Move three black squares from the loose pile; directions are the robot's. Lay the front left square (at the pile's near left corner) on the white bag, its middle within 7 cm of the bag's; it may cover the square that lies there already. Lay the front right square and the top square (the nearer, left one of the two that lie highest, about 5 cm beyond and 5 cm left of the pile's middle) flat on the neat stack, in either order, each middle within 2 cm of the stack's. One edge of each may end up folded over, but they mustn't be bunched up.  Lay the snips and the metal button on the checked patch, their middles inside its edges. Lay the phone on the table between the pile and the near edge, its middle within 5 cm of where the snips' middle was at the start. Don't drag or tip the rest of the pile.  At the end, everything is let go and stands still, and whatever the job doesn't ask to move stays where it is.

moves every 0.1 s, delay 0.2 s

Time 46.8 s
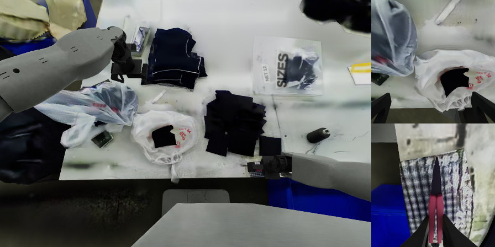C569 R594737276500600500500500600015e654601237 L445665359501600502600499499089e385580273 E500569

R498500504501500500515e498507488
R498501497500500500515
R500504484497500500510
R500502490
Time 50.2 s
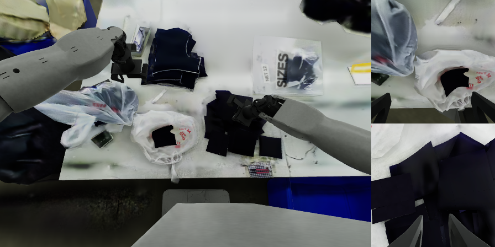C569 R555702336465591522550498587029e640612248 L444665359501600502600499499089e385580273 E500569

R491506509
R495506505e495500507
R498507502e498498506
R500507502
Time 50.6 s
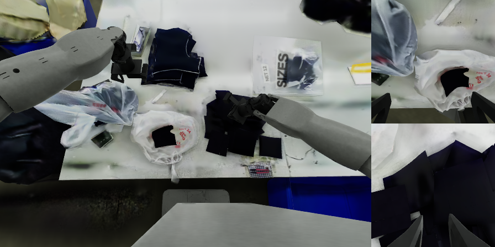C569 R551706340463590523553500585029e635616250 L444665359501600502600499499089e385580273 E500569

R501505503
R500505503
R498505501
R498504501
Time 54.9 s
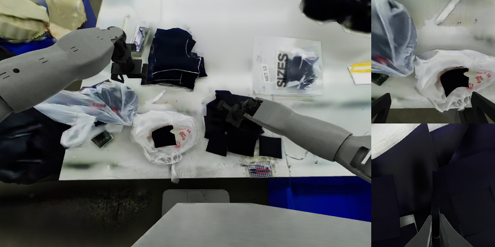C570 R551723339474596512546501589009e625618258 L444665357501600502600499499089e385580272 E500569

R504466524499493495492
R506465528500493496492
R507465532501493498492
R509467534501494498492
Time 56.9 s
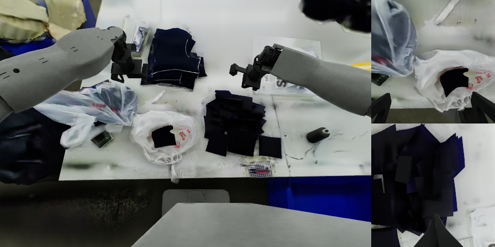C570 R565687365483598505525499597000e631594278 L444665357501600502600499499089e385580272 E500569

hold
hold
hold
R496506499502505504526
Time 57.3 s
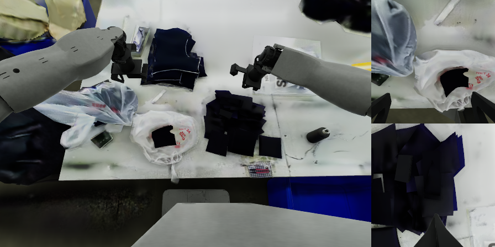C570 R565687365483598505525499597000e631594278 L444665357501600502600499499089e385580272 E500569

R493514499504509508526
R493522493503511510520
R494527487502511510500
R494526488502511510500
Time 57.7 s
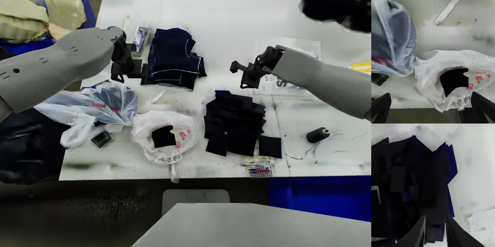C570 R563688367476596512533496594024e631597275 L444665357501600502600499499089e385580272 E500569

R494524491503510510500
R496524493502507508500
R497524494501505505500
R498521497500503502500
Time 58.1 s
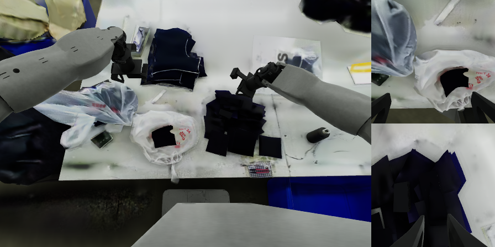C570 R561697364465592520546498589025e631606267 L444665357501600502600499499089e385580272 E500569

R494514498500502502500
R495510499
R498508501
R501508502
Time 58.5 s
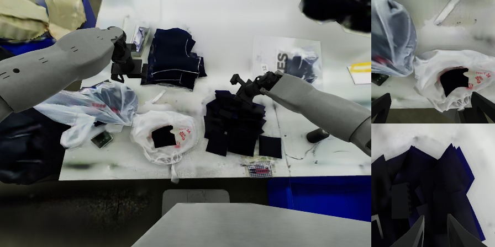C570 R560706362463590521549500587025e629610265 L444665357501600502600499499089e385580272 E500569

R501507501
R499507500
R499507500
R499506500
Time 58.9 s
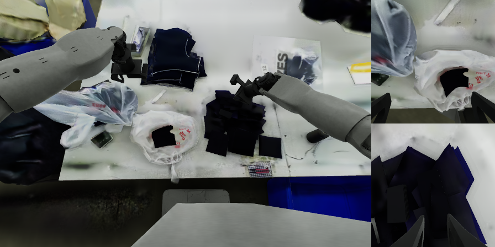C570 R560708363462590522550500587025e628611265 L444665357501600502600499499089e385580272 E500569

R499503500
hold
hold
hold
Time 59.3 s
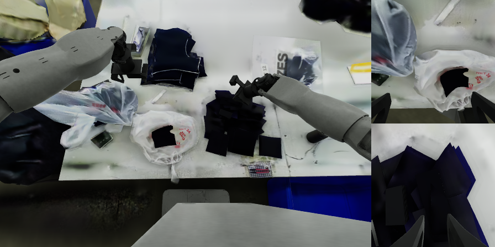C570 R560709363462590522550500587025e626612265 L444665357501600502600499499089e385580272 E500569

R499512500500500500495
R499521500500500500495
R498524498
R496520497
R497510500
R499507501
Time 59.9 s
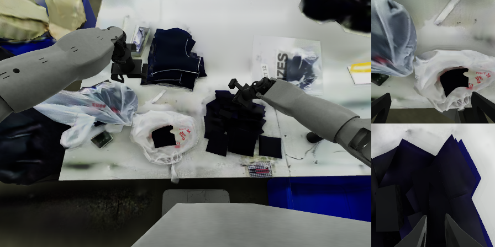C570 R560717363462590522550500587020e623614266 L444665357501600502600499499089e385580272 E500569

R499507501
R501508501
R499507500
R498504500
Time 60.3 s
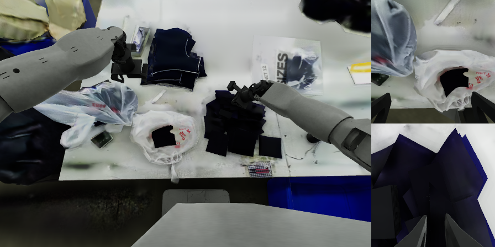C570 R560721363462590522550499587020e620616266 L444665357501600502600499499089e385580272 E500569

R499504499
R500506499
R501506498
R501505498
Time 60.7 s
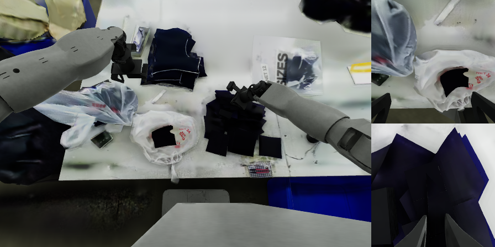C570 R560722364462590523550499586020e618617267 L444665357501600502600499499089e385580272 E500569

R501505497
R501504497499500499480
R501504496499500499480
R503503497500500499491
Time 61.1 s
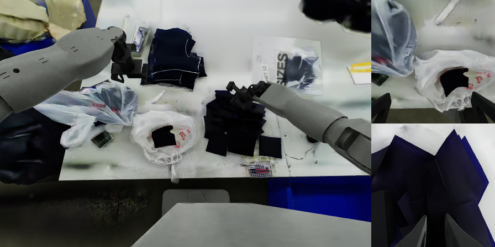C570 R559723365461589523550499587015e617617267 L444665357501600502600499499089e385580272 E500569

R503503497500500499491
R503503497499500499491
R502503496
R503503497
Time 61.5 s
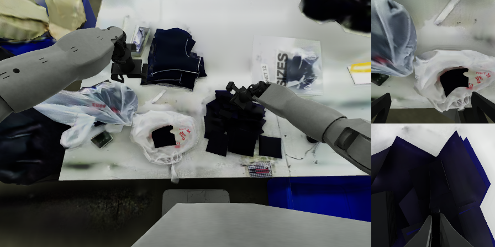C570 R559723365461589523550499587009e617617268 L444665357501600502600499499089e385580272 E500569

R503502497
R503502497
R502502497
R501501498
R501501498
R502501498
R502501498
R501501498
R501501498
R501501498
R501501498
R501501498
R501501498
R502501498
R502501498
R501501498
R501501498
R501501498
R501501498
R501497499498498496491
R502493500496497492491
R501489502495496491491
R499487504496495492492
R498485506496495492492
R496482509497496493492
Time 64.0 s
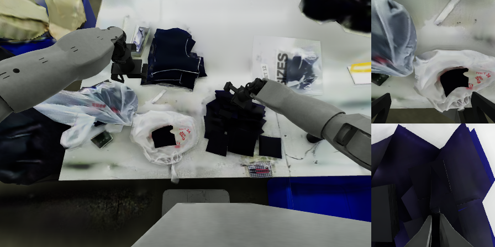C570 R560723363470594516546499589009e616615271 L444665357501600502600499499089e385580272 E500569

R495475513499493495492
R493470515500489497492
R493464517500489498492
R493459520501490499492
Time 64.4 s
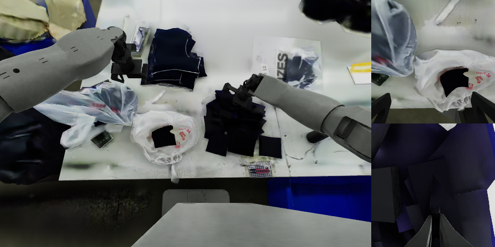C570 R562721361482598507538501593009e616611275 L444665357501600502600499499089e385580272 E500569

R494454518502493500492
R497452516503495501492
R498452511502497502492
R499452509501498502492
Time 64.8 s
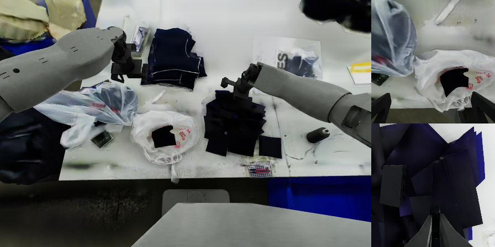C570 R560709364485599504526500596009e618604280 L444665357501600502600499499089e385580272 E500569

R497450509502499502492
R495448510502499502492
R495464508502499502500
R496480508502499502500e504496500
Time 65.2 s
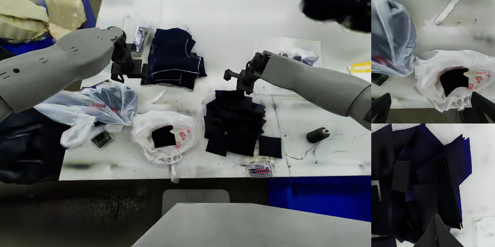C570 R561695365485599503525501597000e625598280 L444665357501600502600499499089e385580272 E500569

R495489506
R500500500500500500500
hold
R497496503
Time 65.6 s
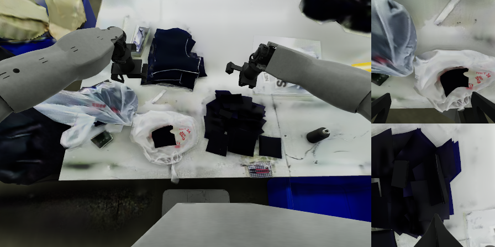C570 R562688367486599505525499597000e627595280 L444665357501600502600499499089e385580272 E500569

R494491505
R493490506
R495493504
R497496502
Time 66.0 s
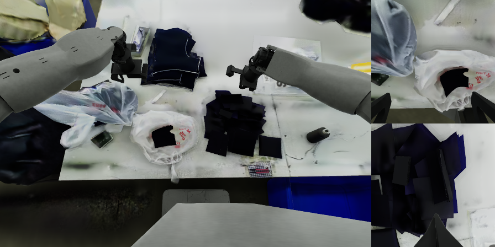C570 R563690366487599504525499597000e627596280 L444665357501600502600499499089e385580272 E500569

R498496502
R498497501
R499497501
R499498500
hold
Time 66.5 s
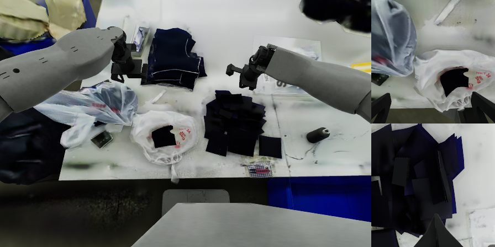C570 R563690366486599504525499597000e627596280 L444665357501600502600499499089e385580272 E500569

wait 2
R497509500504496496522
R494518500507492493522
R489524497508490491517
R486525495507490491500
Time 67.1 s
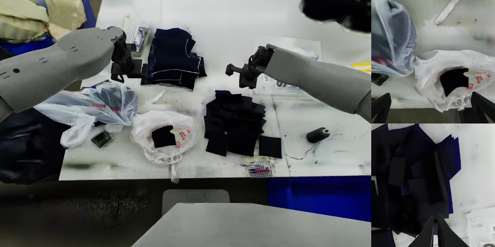C570 R563691368489599509522494597012e626596280 L444665357501600502600499499089e385580272 E500569

R490526496505493493500
R493524496503496497500
R498521498502497498500
R500517498501498498500
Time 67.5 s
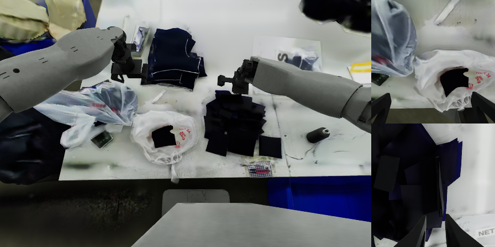C570 R558700367498599517509484598021e622599282 L444665357501600502600499499089e385580272 E500569

R502510499
R501508499
R500509499
R500510499e494509496
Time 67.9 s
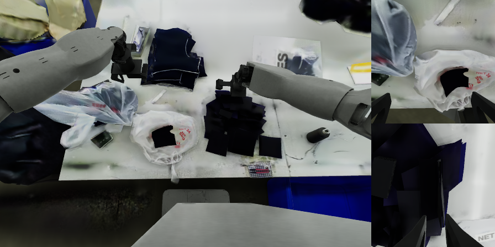C570 R558704367499598518507482598021e619602281 L444665357501600502600499499089e385580272 E500569

R500510497e495509495
R500512495
R501511496
R501508497
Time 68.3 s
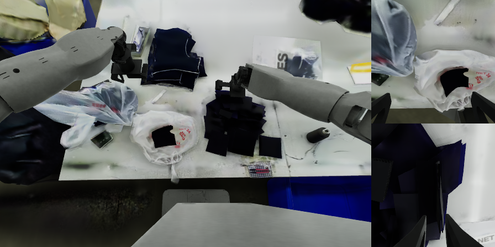C570 R557707368499598519507481598021e617604281 L444665357501600502600499499089e385580272 E500569

R500505498
R501502499
R501502499
R501502498
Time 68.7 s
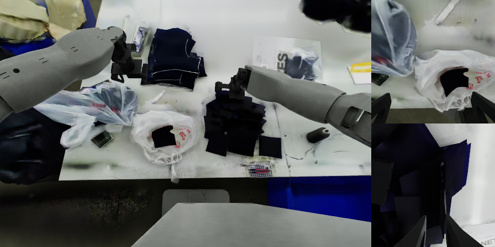C570 R557709367499598519507481598021e616605280 L444665357501600502600499499089e385580272 E500569

R501501498
R501501498
hold
hold
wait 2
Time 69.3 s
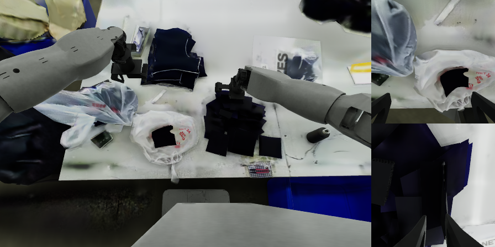C570 R557710367499598518507482598021e617605280 L444665357501600502600499499089e385580272 E500569

R500496496
R500493492
R499492490
R502492490
R503500495
R501508500
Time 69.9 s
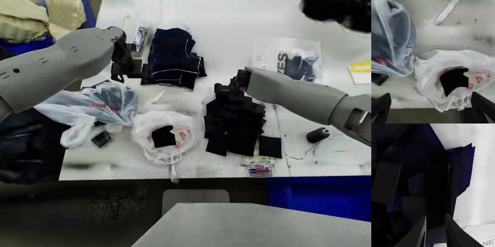C570 R556708364498598519506482598021e618605279 L444665357501600502600499499089e385580272 E500569

R502513503
R497514502
R496512503
R497511503
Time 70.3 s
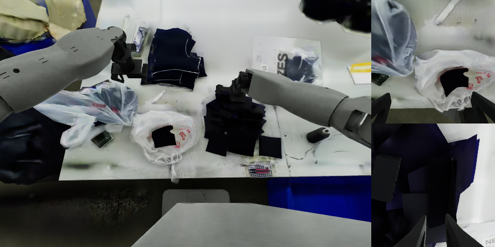C570 R558711364500598519507481598021e618606279 L444665357501600502600499499089e385580272 E500569

R499508503
R499507503
R499504501
R498504501
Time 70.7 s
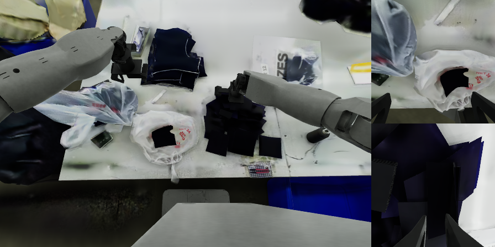C570 R558715365499598519507482598021e615608279 L444665357501600502600499499089e385580272 E500569

R499506501
R498507501
R498504500
R498501500
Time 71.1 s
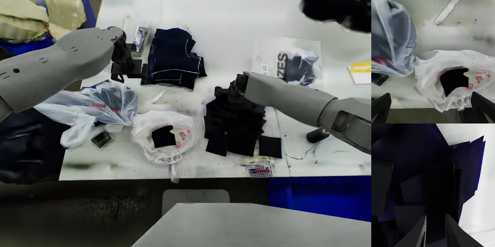C570 R558717366499598519507481598021e613609279 L444665357501600502600499499089e385580272 E500569

hold
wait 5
R501501500499501499500
R502503499497502499500
R502504498496503499500
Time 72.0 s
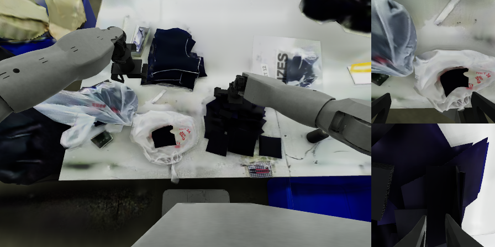C570 R558719366499598518507482598021e612609279 L444665357501600502600499499089e385580272 E500569

R501504498497503500500
R501504499497502499500
R502504498496503499500
R501504500498502500500
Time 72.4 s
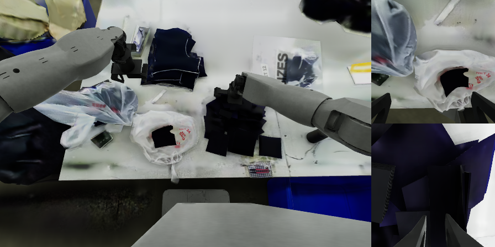C570 R558721365500599514510486599021e610610280 L444665357501600502600499499089e385580272 E500569

R500505501
R501505500
R500504500
R499505499
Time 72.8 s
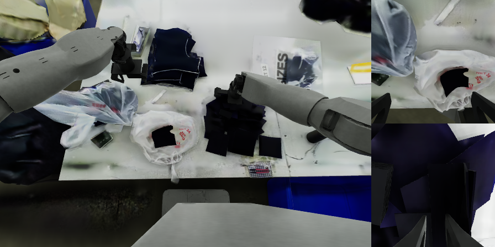C570 R559723365501599512512488599021e607611281 L444665357501600502600499499089e385580272 E500569

R499505498
R499503499
R500501499500500500479
R500500499500500500479
